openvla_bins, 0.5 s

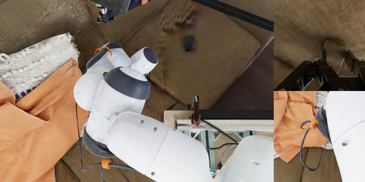R -122 0 1353, -51 37 78, 22 93 -30, 39. Camera 1424, 0 -36 -93

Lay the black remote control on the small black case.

130 128 127 128 129 128 1
